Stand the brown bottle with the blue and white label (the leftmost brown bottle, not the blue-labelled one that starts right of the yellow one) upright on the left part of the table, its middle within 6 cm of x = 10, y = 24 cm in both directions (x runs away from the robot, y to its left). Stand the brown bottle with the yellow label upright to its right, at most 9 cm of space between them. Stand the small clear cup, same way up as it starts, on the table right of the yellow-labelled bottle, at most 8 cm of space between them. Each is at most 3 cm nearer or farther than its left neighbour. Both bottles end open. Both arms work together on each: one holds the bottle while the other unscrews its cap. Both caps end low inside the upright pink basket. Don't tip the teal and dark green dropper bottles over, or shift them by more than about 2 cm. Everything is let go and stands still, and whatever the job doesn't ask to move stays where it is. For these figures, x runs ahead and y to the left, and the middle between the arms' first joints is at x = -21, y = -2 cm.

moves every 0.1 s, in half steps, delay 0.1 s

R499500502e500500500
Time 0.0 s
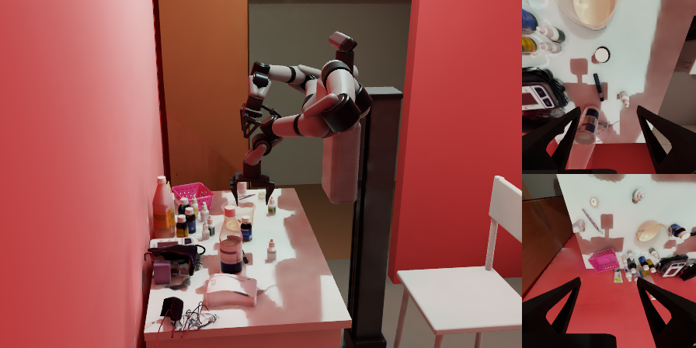C519 R483640749470595496512500401089e550604816 L492671658500600501599500510089e551584608

R494500506e500500500
R488502507500504500500e499500502
R482504512500508500500e497500501
R479508517500510500500e496500502
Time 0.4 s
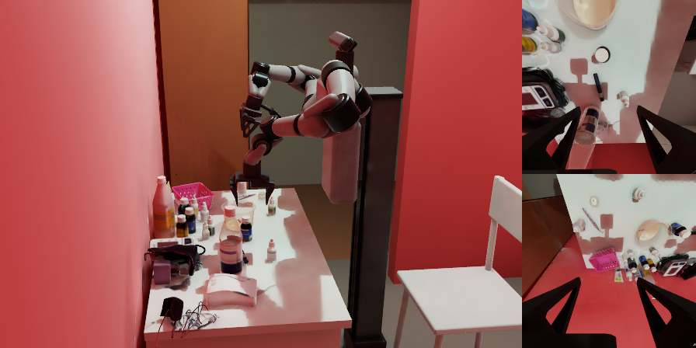C519 R483639750470595497511500401089e549604816 L492671658500600501600500510089e551584608

R475508520500512500500e496500502
R468502520498512503500e495498504
R466502523498514503500e495500504
R464504526498516503500e495500504
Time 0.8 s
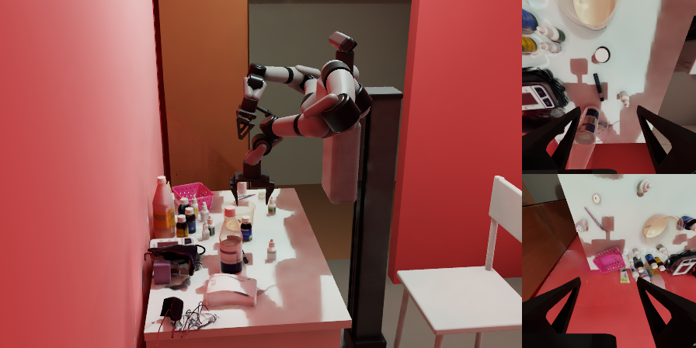C519 R478642753472596499504500400089e548604816 L492671658500600501600500510089e551584608

R462502525498516503500e492500505
R462504525496516502500e491500503
R461504523496516502500e491502503
R461504520495514504500e489502502
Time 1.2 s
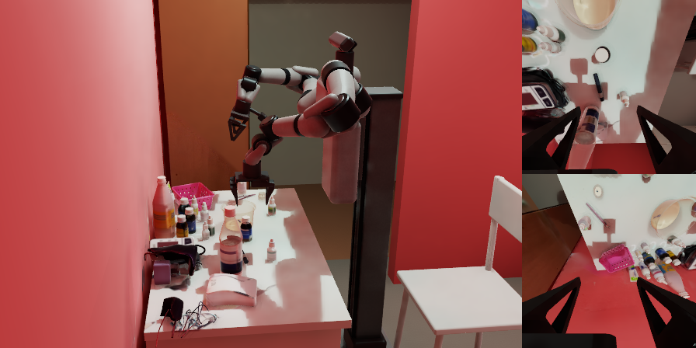C519 R472645758473596500493499400089e547604817 L492671658500600501600500510089e551584608

R460502517497514505500e489504502
R462502511497514505500e487504501
R462502506496512507500e486504500
R463502502494510506500e487502498
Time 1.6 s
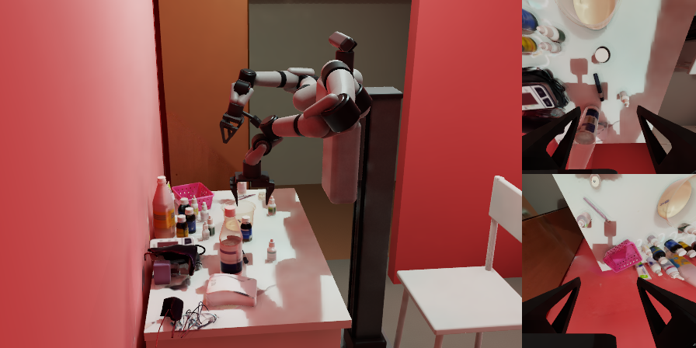C519 R466649762473596501484496401089e545605817 L492671658500600501600500510089e551584608

R467508495493510503500e482502498
R468504491495508504500e481502497
R468500484494506506500e479502496
R471500474494504506500e478500493
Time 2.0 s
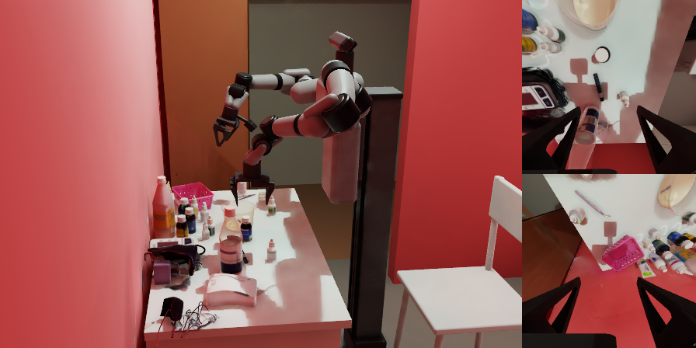C519 R461652761473596499479493403089e541606817 L492671658500600501600500510089e551584608

R476502468494502506500e477500492
R477500461496500507500e475498491
R482500455497498505500e473496490
R486498448497496505500e473494487
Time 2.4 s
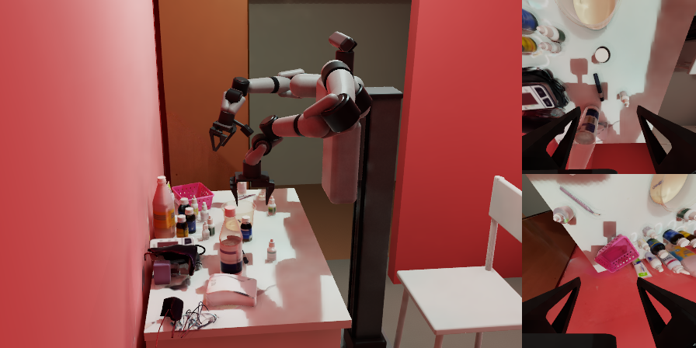C519 R459656754473596497478491403089e537606815 L492671658500600501600500510089e551584608

R488492445497494508500e473492487
R493494441497492508500e475490486
R500496438497490508500e474488485
R504494438499488509500e475486484
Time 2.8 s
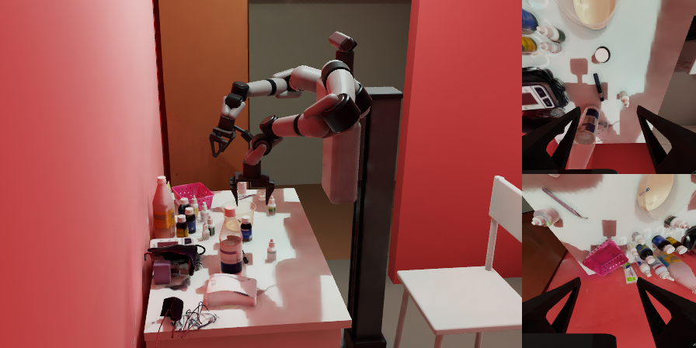C519 R459658744472596495483489402089e532604813 L492671658500600501600500510089e551584608

R507494438501486510500e475484484
R514494435502486508500e476484482
R516492439502486508500e476484482
R517492444503486509500e478482483
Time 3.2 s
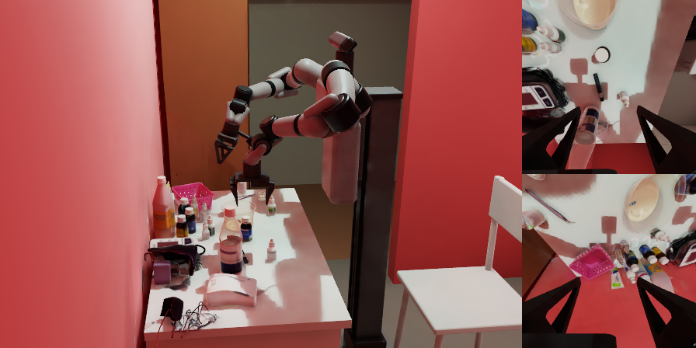C519 R463660732470595493492491401089e527602810 L492671658500600501600500510089e551584608

R521496449503484509500e482480484
R524496451503484509500e482480484
R523496458503486509500e484478485
R525496459503486509500e485480486
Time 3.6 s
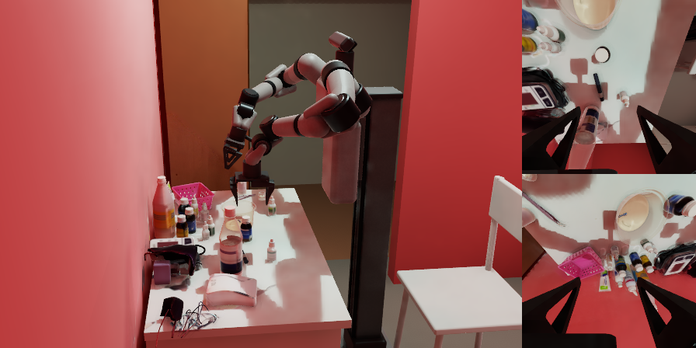C519 R469661723468594493503494400089e524598806 L492671658500600501600500510089e551584608

R523496465503486509500e487480487
R522498469502486508500e489482488
R522498474503488507500e490484489
R519498479503490507500e492486490
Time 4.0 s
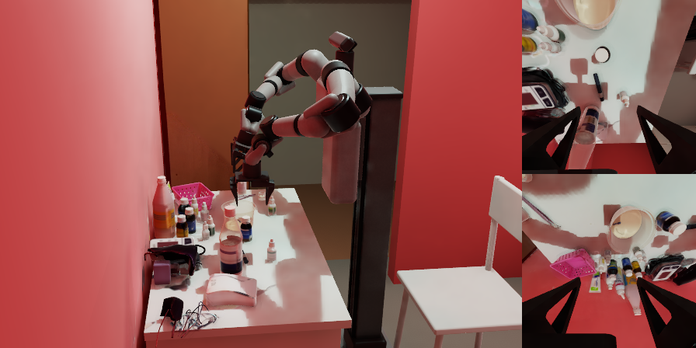C519 R476663717465593493512497401089e522595804 L492671658500600501600500510089e551584608

R515498484503490507500e494486491
R510498488501492506500e495488492
R506496487499496504500e496492495
R501496491e496496495
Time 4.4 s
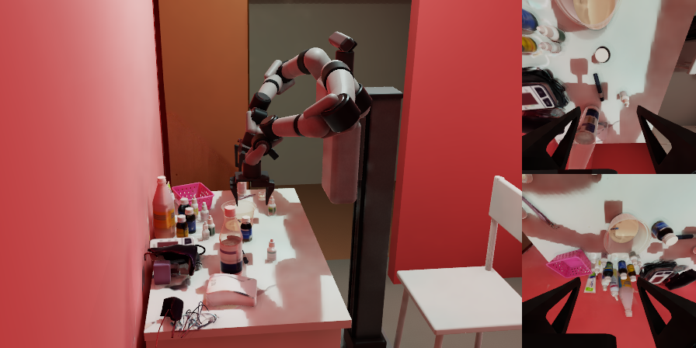C519 R479663715463593493518500402089e521593803 L492671658500600501600500510089e551584608

R499496494e497498498
R498496496
R498496496
R498496496
R498496496
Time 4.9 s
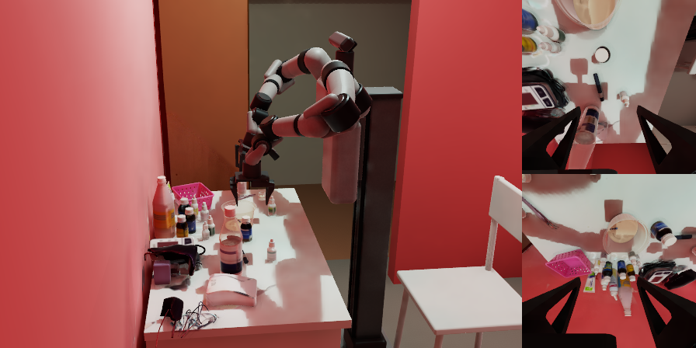C519 R480663715463593493518500402089e521592802 L492671658500600501600500510089e551584608

R498496496
hold
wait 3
R502502497500498500493 L501502498508500503500
R503504492500498500493 L504502498515498503500
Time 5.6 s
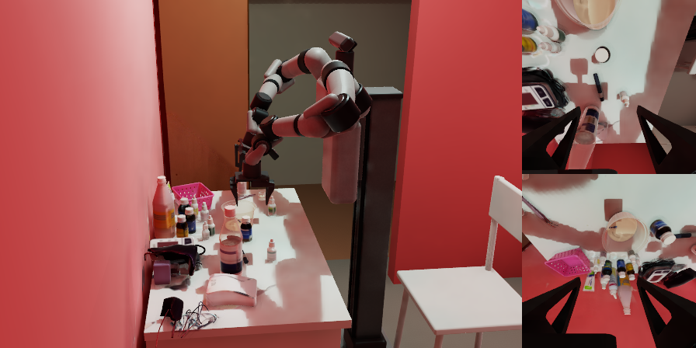C519 R479663714462592493519500402088e520592802 L492671659499600502600500509089e552584608

R508510484502500501488 L509506489527494503500
R509516479502500501492e481500481 L513508492534494506500
R512522470501500498488e474504474 L517510485536494507494e552456501
R505522467502502501493 L518512483537494505494e544460505
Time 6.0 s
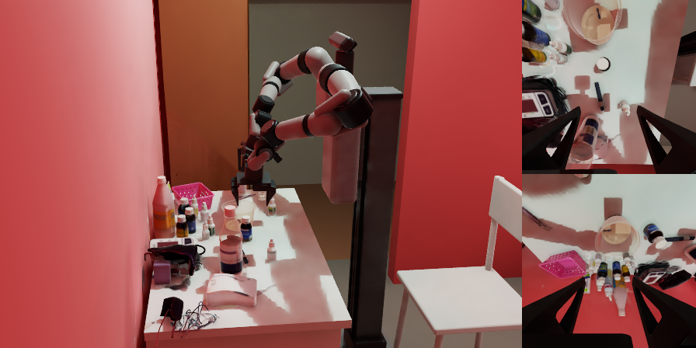C519 R483665710463593492520499402072e518594799 L493672659495597523599502510088e559580606

R508522455501502503488 L508506477536492507494
R520532455503500499492 L500502481535492509500
R523538453502500497488e468530458 L511510483537492505500
R520534451501500498493e468526453 L511510483537492505500
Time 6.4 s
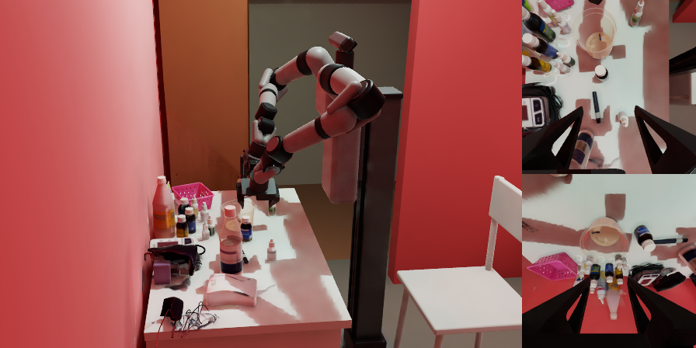C519 R485669700462592491520499402057e512599793 L495673658491587549599503513081e566576607

R514528452502500501492 L509510482536492507495
R513526451 L510508485536492507495
R516532450 L510508485537492505494
R521536454 L509508487536492507500
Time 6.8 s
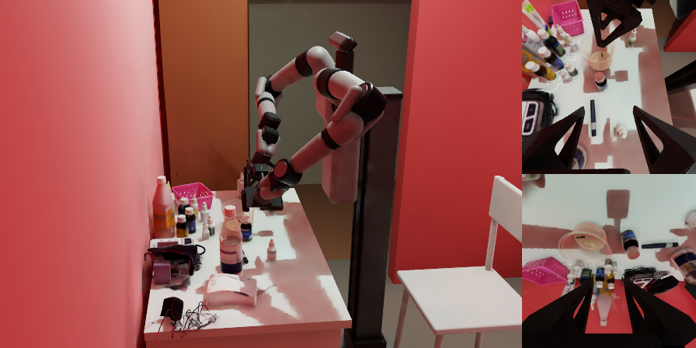C519 R488674690461592491520499402048e507605784 L497674656485570570598504518075e566578606

R514524471e485512464 L507508490522496503500
R508520477e485502469 L507508497522498503500
R501516477 L503502499526498505500
R501514472 L506508494524496504500
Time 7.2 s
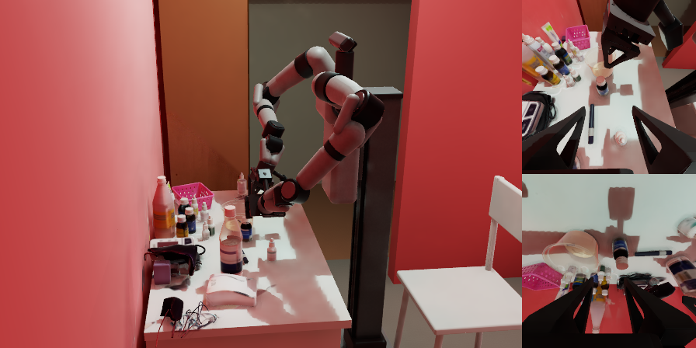C519 R490679684461592492520500402048e504609777 L498674653480555581598504522073e565582605

R503512478 L509508497525496502495
R503516485 L507504497525498502495
R502514489e491498480 L505506496522498503500
R502512494e492492483 L506504499517498504500
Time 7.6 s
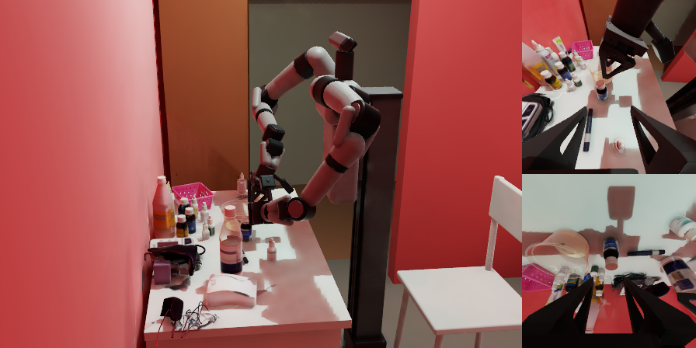C519 R491680678461592491520498402048e502611772 L500675652477541588597502524068e563589604

R499508497 L506504499519498503500
R496506495 L505504496524498504500
R498508496 L506508494527498503500
R498506499 L507508500516498501500
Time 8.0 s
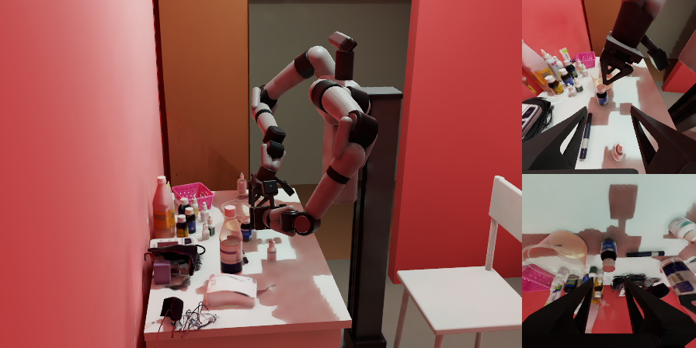C519 R491681677461592492520499402048e501611770 L500675651474527593597502526068e562595604

R499506502e495486492 L504506501513498502500
R498506503e494482494 L502500497517498504500
R495504504 L502504497511498502500
R495502504 L503506502
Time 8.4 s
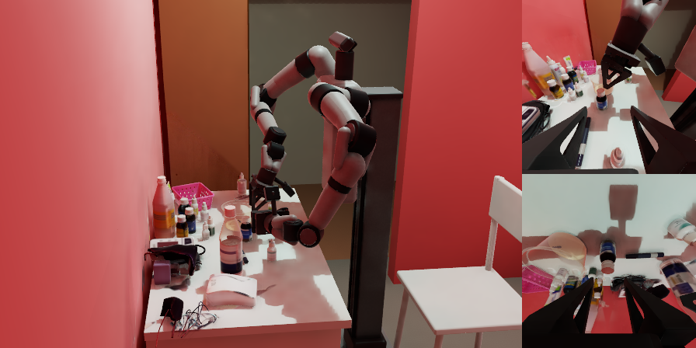C519 R492682677461592492520499402048e501609769 L501676650473517595596500527068e562601604

R497504505
R498504506
R499502504
hold
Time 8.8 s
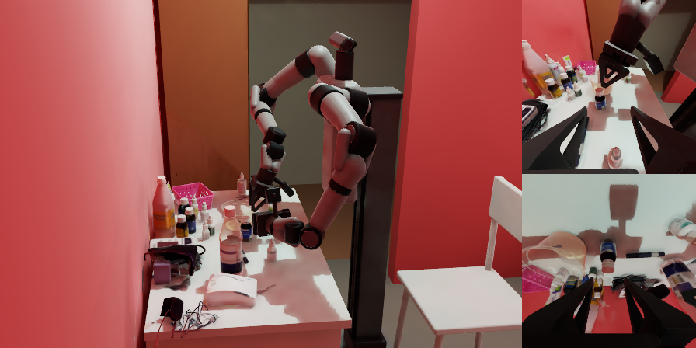C519 R491682677462592492520500402048e501609769 L502677651473516595596500528068e562602604

hold
R488508500
R479516499
R474530495
R474534488
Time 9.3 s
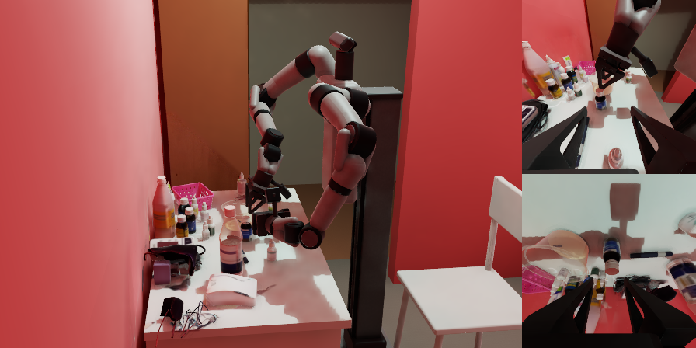C519 R488685678461592494518501402048e501609768 L502676651473516595596500528068e562602604

R486538488
R497536493
R505528492
R505520492
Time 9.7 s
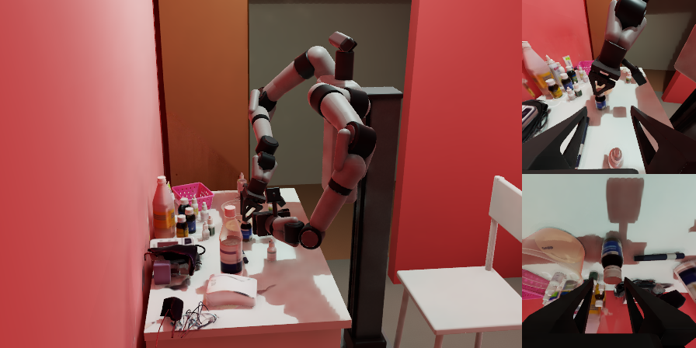C519 R484691677461592494517500401048e501612766 L502676651473516595596500528068e562602604

R507512493500496500468
R508504495500496500468
R506502494498496499481
R505502496498498499489
